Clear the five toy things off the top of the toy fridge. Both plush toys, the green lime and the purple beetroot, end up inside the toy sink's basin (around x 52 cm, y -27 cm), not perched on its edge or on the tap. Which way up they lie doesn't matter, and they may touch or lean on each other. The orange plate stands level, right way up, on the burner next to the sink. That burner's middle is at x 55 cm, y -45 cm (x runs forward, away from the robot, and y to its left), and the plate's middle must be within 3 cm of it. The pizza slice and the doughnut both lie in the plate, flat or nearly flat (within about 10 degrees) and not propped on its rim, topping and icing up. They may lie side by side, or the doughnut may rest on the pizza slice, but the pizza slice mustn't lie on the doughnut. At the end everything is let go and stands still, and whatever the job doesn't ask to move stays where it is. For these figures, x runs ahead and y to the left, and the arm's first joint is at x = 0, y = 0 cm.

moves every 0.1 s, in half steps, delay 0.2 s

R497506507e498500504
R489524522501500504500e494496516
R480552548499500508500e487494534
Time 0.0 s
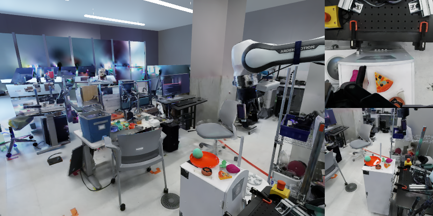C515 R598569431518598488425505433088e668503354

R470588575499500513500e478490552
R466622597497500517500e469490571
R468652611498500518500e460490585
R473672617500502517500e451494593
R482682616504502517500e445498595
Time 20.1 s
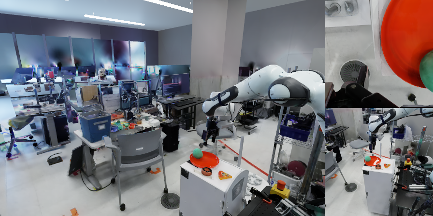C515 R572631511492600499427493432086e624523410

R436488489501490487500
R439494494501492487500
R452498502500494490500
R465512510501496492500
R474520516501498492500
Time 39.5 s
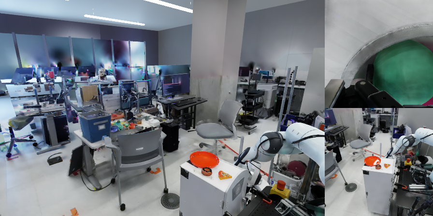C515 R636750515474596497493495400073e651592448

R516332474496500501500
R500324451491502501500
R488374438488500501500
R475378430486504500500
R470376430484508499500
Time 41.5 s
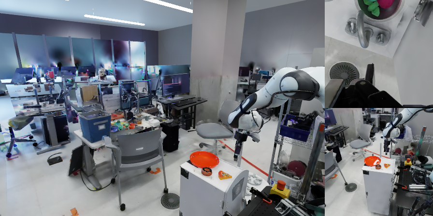C515 R618649507490599503455498411073e639516410

R435462377489512495500
R458476400489510495500
R461480403491510494500
R460482401491510494500
R452482394491510494500
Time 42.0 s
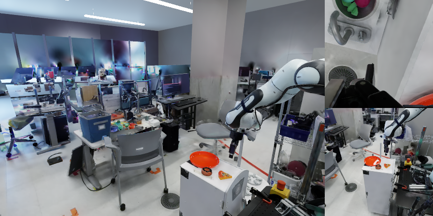C515 R607642494492600503448498414073e641510399

R459486407491508494500
R457484405491508494500
R458482402493508493500
R452480397493510493500
R460484408493508493500
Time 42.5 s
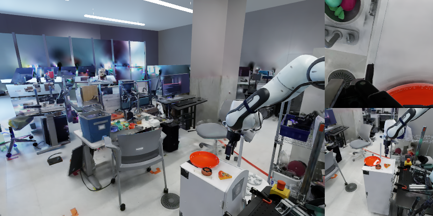C515 R599638483494600503443499418073e643507392

R460490406493508493500
R465496409493508493500
R468500413493508493500
R471502418491508491500
R480502431493506493500
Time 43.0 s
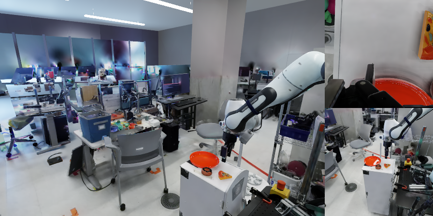C515 R589635470495600503437499422073e646505387

R488510442493504493500
R495518452494504492500
R499524457494502492500
R498526460494502492500
R496528463495502493500
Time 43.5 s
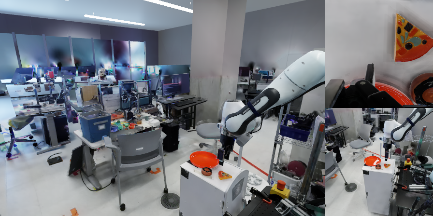C515 R586636465497600502435499424073e646504385

R494528467495502493500
R494530470495502493500
R493530473497502492500
R495528476498500494500
R498524480498498494500
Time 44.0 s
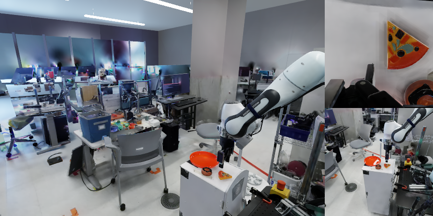C515 R585638462498600501433499426073e646504385

R499520481
R500518483
R500516483
R500516483
R498516484
R499512488
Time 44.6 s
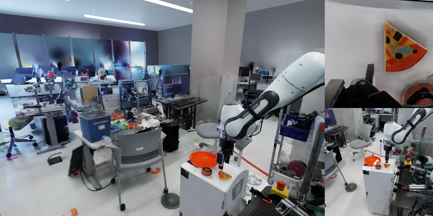C515 R585640461499600501433500426073e645505385

R501506494
hold
hold
R501496502
R501496502
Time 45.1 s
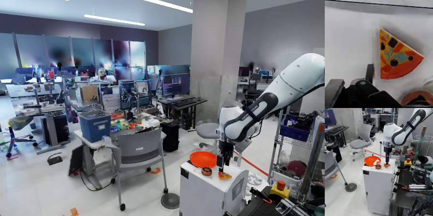C515 R584641459500600500434500425073e643505386

R501496502
R501496502
R501496502
R501496502
R501496502
R501496502
R501516502
R501532502
R500544503
R500552503
R498554501
R497548500
R497542500
R496536498
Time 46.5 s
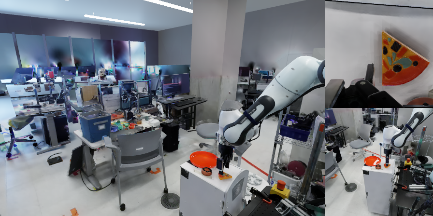C515 R585647459502600501434502425073e640506388

R493534497
R495532496
R494532495
R494526495
R494522495
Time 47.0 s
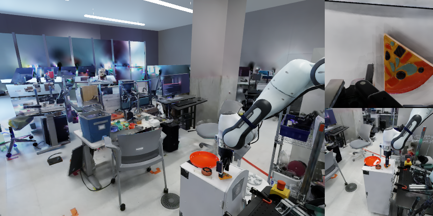C515 R585651460502600501433502426073e638507390

R494516495
R492514496497498507500
R492514496497498507500
R494514495
R497512495
